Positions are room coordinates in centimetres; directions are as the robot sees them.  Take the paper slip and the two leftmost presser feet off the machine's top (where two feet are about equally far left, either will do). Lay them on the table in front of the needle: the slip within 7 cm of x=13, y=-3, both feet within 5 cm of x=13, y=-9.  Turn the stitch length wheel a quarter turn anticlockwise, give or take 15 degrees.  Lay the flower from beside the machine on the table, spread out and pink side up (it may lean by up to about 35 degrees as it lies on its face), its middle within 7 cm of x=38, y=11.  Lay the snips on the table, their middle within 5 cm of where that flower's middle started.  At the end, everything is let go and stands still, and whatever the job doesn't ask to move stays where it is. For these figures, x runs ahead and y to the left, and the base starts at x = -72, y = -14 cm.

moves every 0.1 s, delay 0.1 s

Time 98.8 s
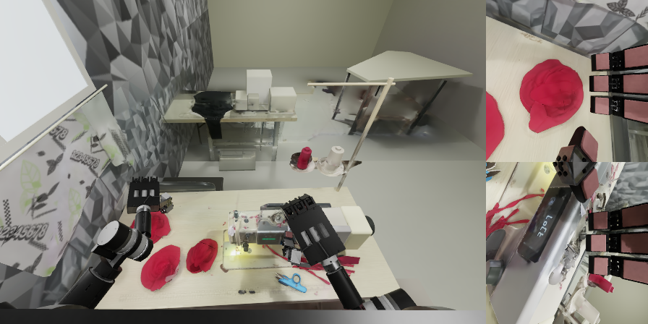C543 R540660341417537541538484591034e608653208 L403686380544563564588483456042e378655259 E500543

R499499491500507501500
R500501493499512500500
R499504495499517501500
R498505497499511502500
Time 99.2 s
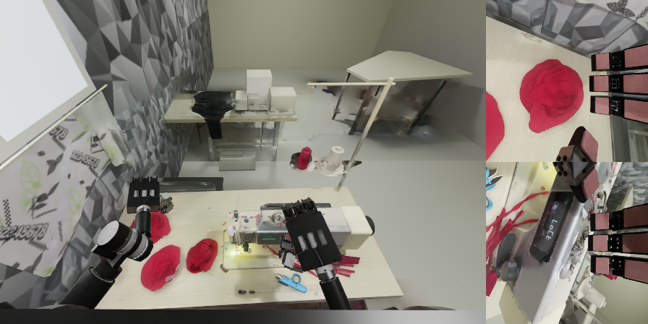C543 R540660338425537555552483584038e592646198 L403686380544563564588483456042e378655259 E500543

R498505498499503502500
R500504500
R501505500e507504502
R503503500500493500500e536517507
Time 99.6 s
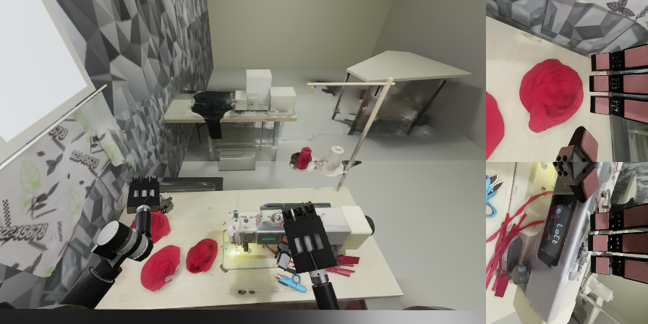C543 R540662337428536559558485580038e584642196 L403686380544563564588483456042e378655259 E500543

R505501499500485500500
R508499500501484498500
R508499500501484498500
R504500500501484499500
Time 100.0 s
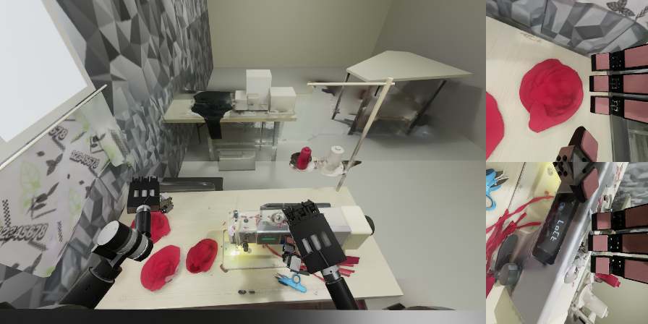C543 R542662337417536543540486590038e606651203 L403686380544563564588483456042e378655259 E500543

R501500500501484498500
R499500500501483498500
R498500500501483499500
R499500501501484499500
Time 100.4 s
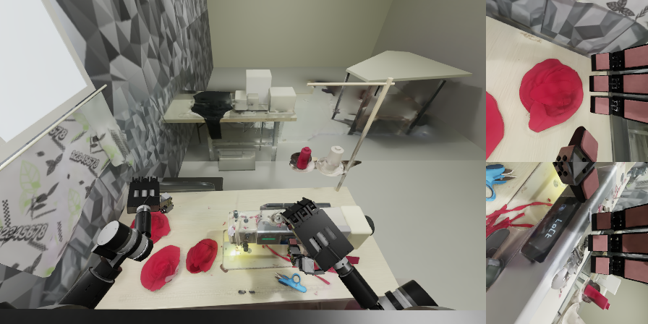C543 R541662336409536520516485598038e632654218 L403686380544563564588483456042e378655259 E500543

R499500502501484499500
R500500502500491499500
R502500502
R500497500
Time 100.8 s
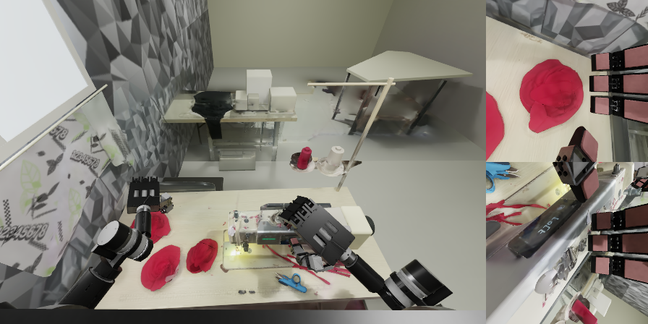C543 R540662336407536505499485599038e646652231 L403686380544563564588483456042e378655259 E500543

R500495500
R500495501501502501500
R499495501502503501500
R499497501501505502500
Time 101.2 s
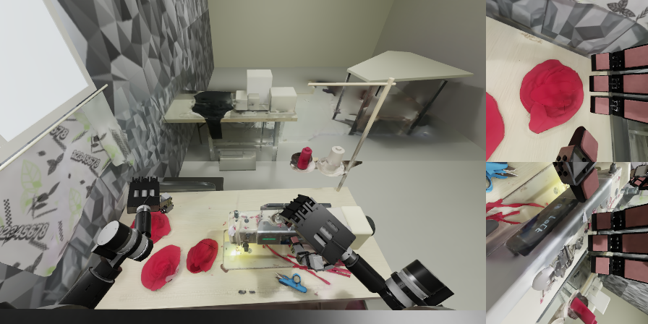C543 R541660337407536507501484599038e645652230 L403686380544563564588483456042e378655259 E500543

R499498502501506502500
R499499502501505502500
R499499502502504502500
R499499501501504502500
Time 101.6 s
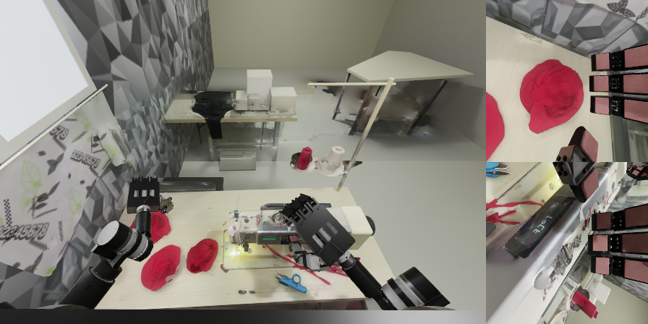C543 R540659338407533515509481598038e638654224 L403686380544563564588483456042e378655259 E500543

R499499501501505502500
R499499502501505502500e477502485
R499500502501505502500
R499499502501505502500
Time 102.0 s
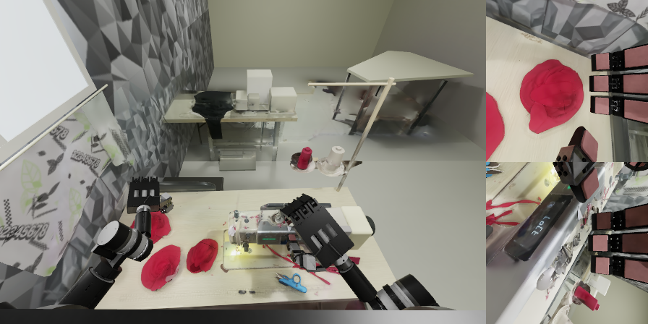C543 R540659338407530522516479597038e629655219 L403686380544563564588483456042e378655259 E500543

R499499501501504502500
R499499501501504502500
R499500502501505502500
R499500501501504502500
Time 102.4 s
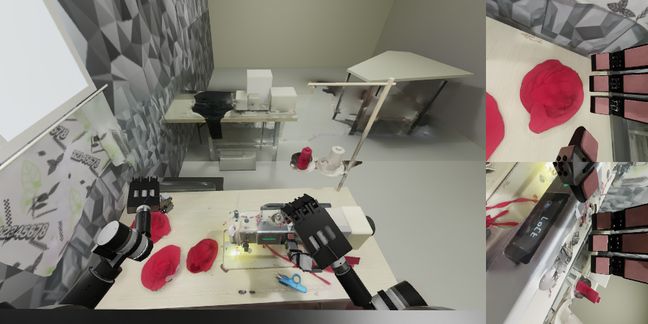C543 R540658339408528529523478595038e622655215 L403686380544563564588483456042e378655259 E500543

hold
hold
hold
hold
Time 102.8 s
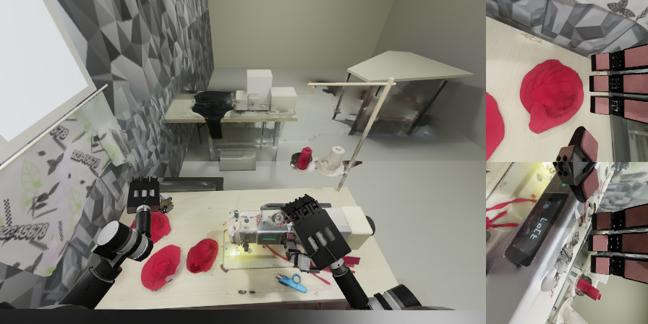C543 R539658339409526531526478594038e618655213 L403686380544563564588483456042e378655259 E500543

R501499503497502497521
R501498505495504495521
R500497504495504495527
R500498503495504496520
R500498502497503498507
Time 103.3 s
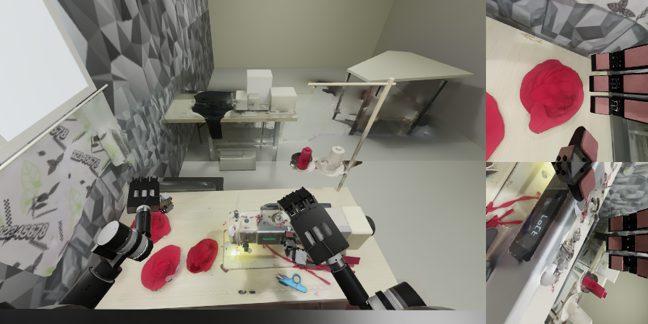C543 R540658341413535534530483594077e618655214 L403686380544563564588483456042e378655259 E500543

R500499501
R500501501
R500502501500500500482
R500502501500500500482
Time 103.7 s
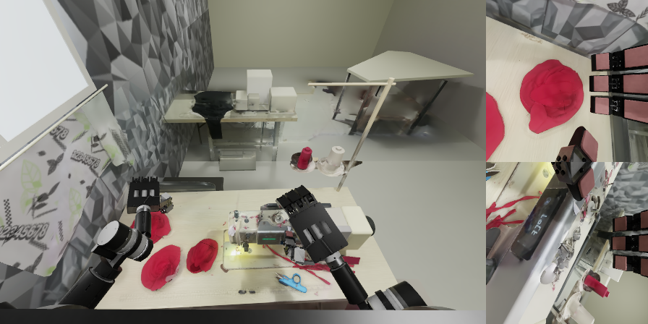C543 R540658342413536535531484594070e618655214 L403686380544563564588483456042e378655259 E500543

R500502501500500499484
R500503500500500499482
R500503500
R500503500
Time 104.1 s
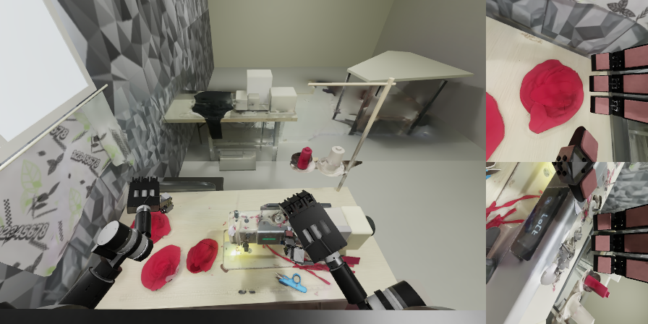C543 R540659342414537535531484594044e618655214 L403686380544563564588483456042e378655259 E500543

R500502500
R500502500
R500502500
hold
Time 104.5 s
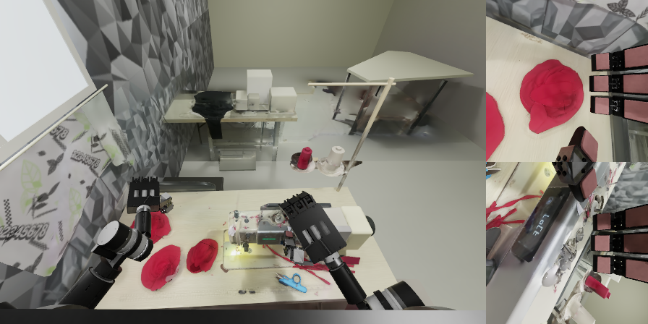C543 R540660342414537535531484594044e617655214 L403686380544563564588483456042e378655259 E500543

R500502500
R500502501
R500502501
R500502500
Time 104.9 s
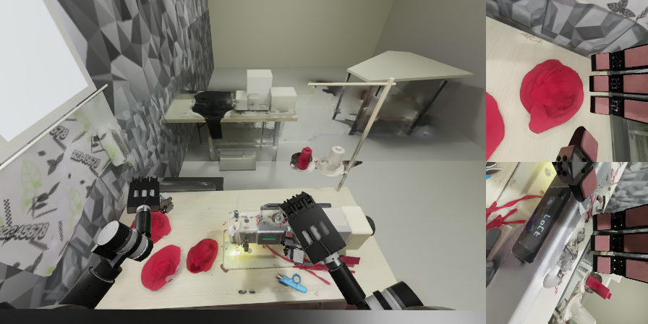C543 R540661342414537535531484594044e617655214 L403686380544563564588483456042e378655259 E500543

R500503500
hold
hold
hold
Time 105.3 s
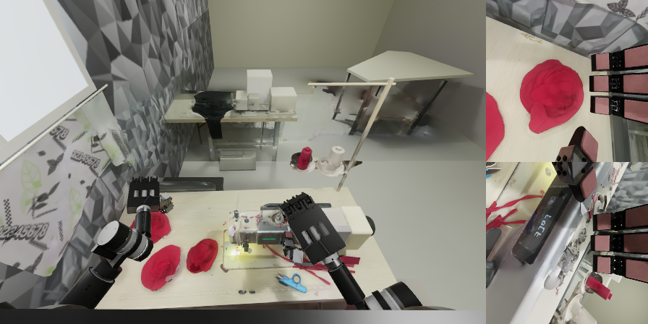C543 R540662342414537535531484594044e617655214 L403686380544563564588483456042e378655259 E500543

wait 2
R500501500
R500502500
hold
R500502500
R500503500
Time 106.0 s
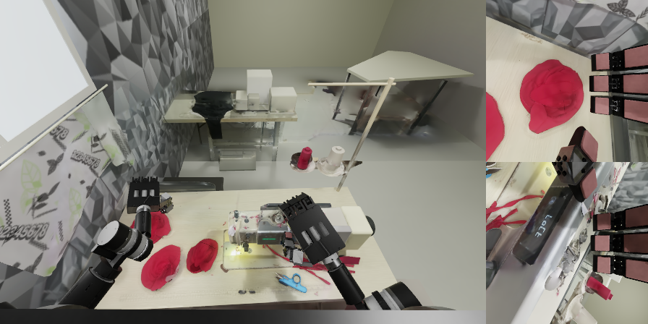C543 R540662342414537535531484594044e616655214 L403686380544563564588483456042e378655259 E500543

R500502500
R500501501
hold
R500500502
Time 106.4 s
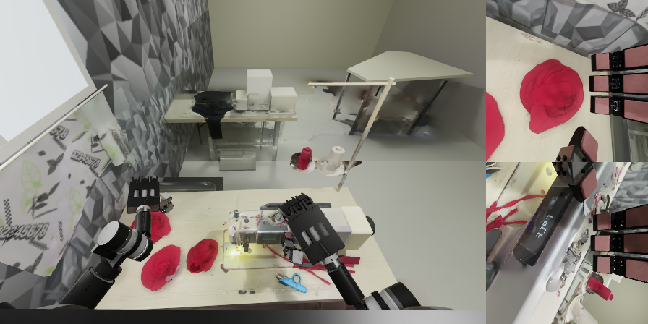C543 R540663342414537535531484594044e616655214 L403686380544563564588483456042e378655259 E500543

R500500502
R500500502
hold
hold
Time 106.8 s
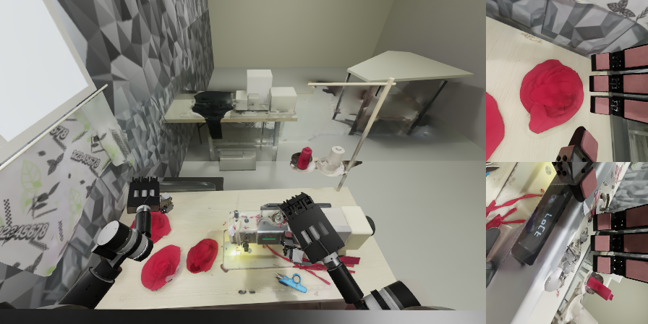C543 R540663343414537535531484594044e616655214 L403686380544563564588483456042e378655259 E500543

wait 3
R500500501500500500492
R500500501500500500492
hold
hold
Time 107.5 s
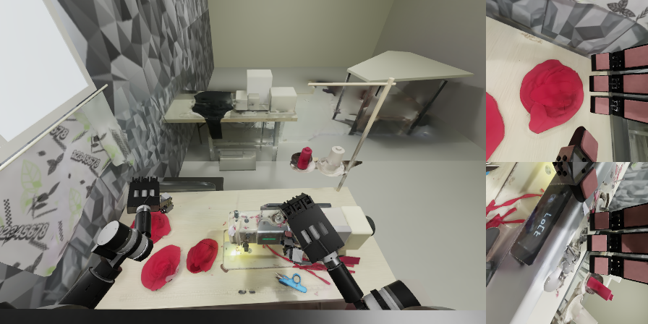C543 R540663343414537535531484594036e616655215 L403686380544563564588483456042e378655259 E500543

R500500500500500500493
R500500500500500500493
hold
hold
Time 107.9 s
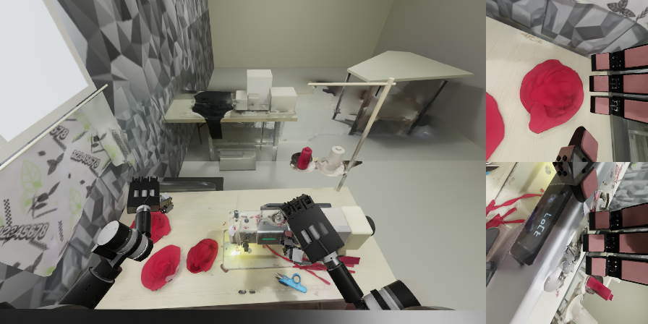C543 R540663343414537535531484594028e616655215 L403686380544563564588483456042e378655259 E500543

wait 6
R500499500
R500498500
R500498500
R500498500
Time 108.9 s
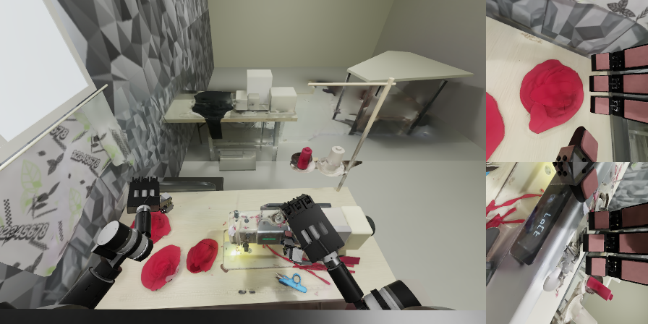C543 R540662343414537535531484594028e616655215 L403686380544563564588483456042e378655259 E500543

R500498500
R501497500
R500498500
hold
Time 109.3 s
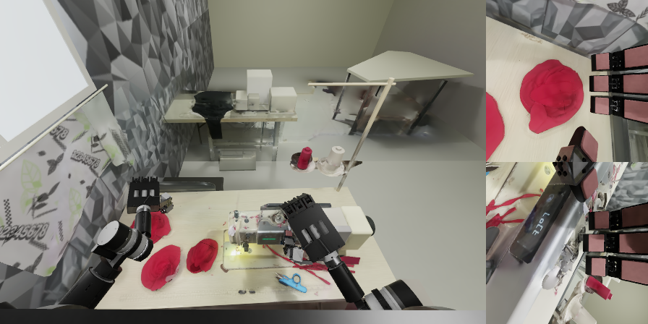C543 R540662343414537535531484594028e617655215 L403686380544563564588483456042e378655259 E500543

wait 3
R500494498
R500487495
R498489484500498500500
R496493475500497500500
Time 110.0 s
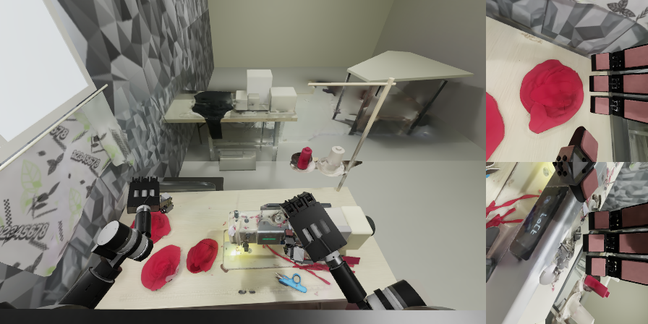C543 R540658341414537534531484594028e618655214 L403686380544563564588483456042e378655259 E500543

R493499470499496500500
R490503468499495500500
R482511466498494498500
R475518464497493497500
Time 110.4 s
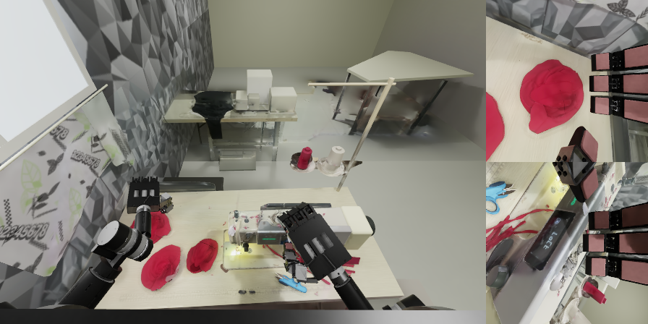C543 R535658328412538528524485596028e622653207 L403686380544563564588483456042e378655259 E500543

R473520464497493497500
R473522464497493497500
R471525469497493497500
R470527475496493497500
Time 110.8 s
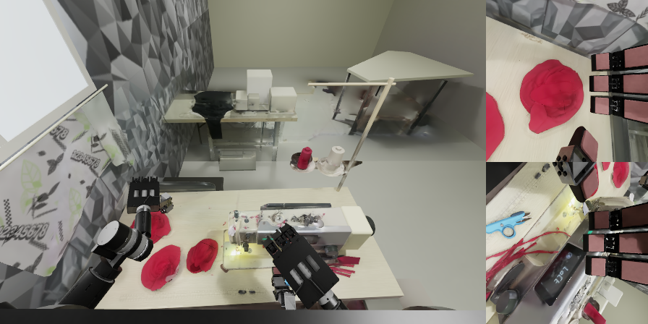C543 R524667313411543517513488598028e622651202 L403686380544563564588483456042e378655259 E500543

R468531484497495497500
R466535491498496497500e470502502
R464538496497497498500
R464539500498497498500
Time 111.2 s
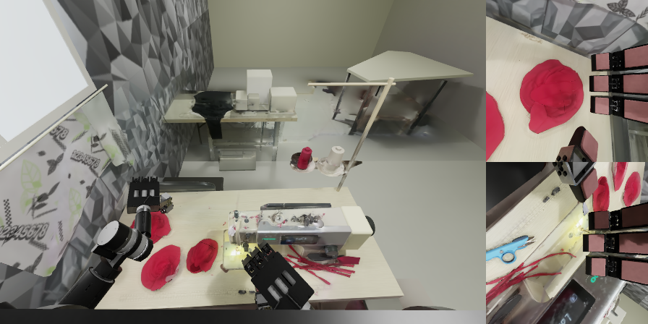C543 R510682307412547508505492600028e613652204 L403686380544563564588483456042e378655259 E500543

R464540501498497499500
R464541501497497498500
R464541501497497498500
R465539501498497498500
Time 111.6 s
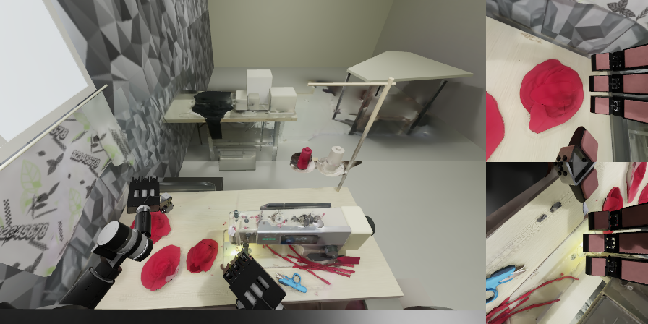C543 R494700307414550503500496600028e598653210 L403686380544563564588483456042e378655259 E500543

R478537503498498499500
R491534505
R497520503
R499505501
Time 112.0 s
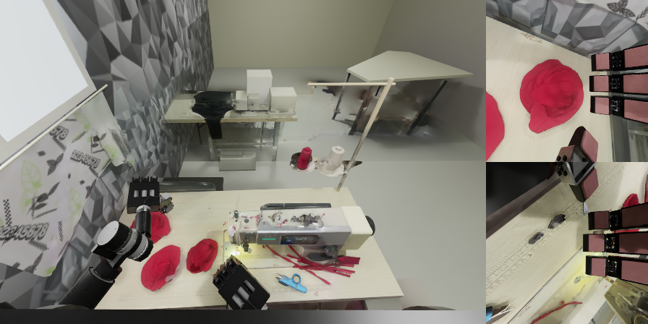C543 R487715308414552500498497600028e588653220 L403686380544563564588483456042e378655259 E500543

hold
hold
R500501500
R500502500
R500503500
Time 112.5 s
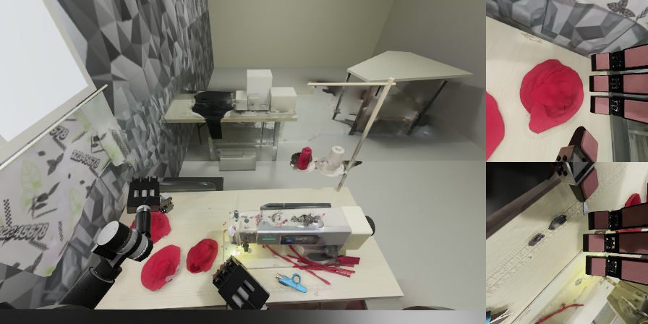C543 R487715308414552500498497600028e587653221 L403686380544563564588483456042e378655259 E500543

R500502500
R500502500
R500502500
R500502500
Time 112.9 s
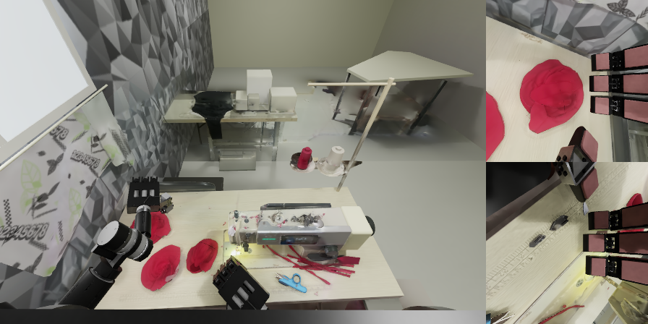C543 R487716308414552500498497600028e587653221 L403686380544563564588483456042e378655259 E500543

R500503500
R500502500
R500502500
R500502500
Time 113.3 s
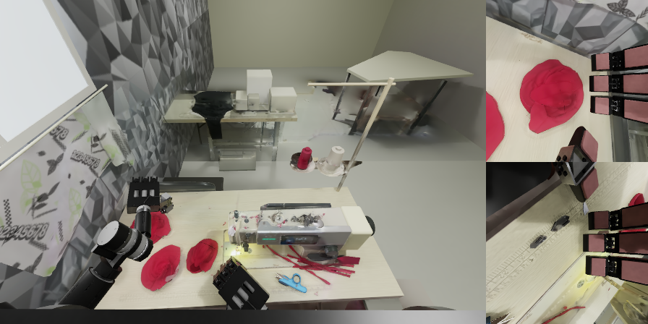C543 R487717308414552500498497600028e587653222 L403686380544563564588483456042e378655259 E500543

R500502500
R500502500
R500502500e504502504
R500501501500500500508e504502504
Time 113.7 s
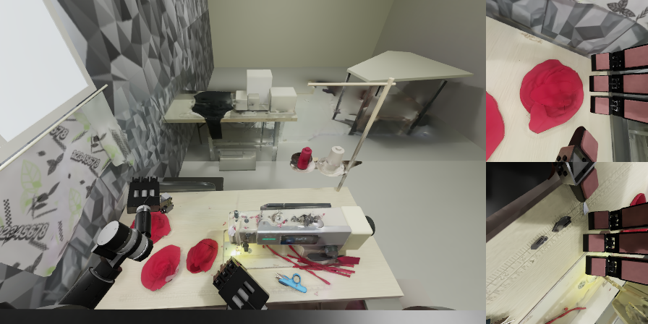C543 R487718308414552500498497600028e586653222 L403686380544563564588483456042e378655259 E500543

R500501500500500500508
R500500500500500500508
R500500500500500500506
hold
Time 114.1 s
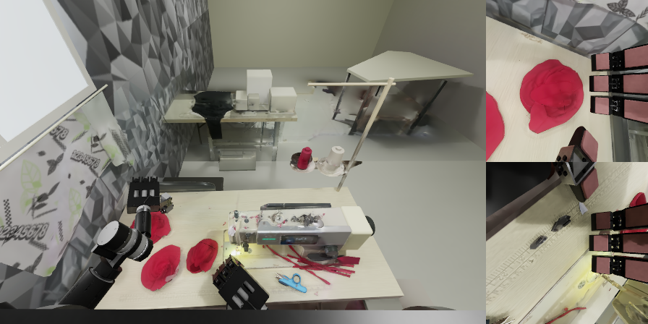C543 R487718309414551500498497600041e587653223 L403686380544563564588483456042e378655259 E500543

hold
hold
hold
R500485498
R500471497
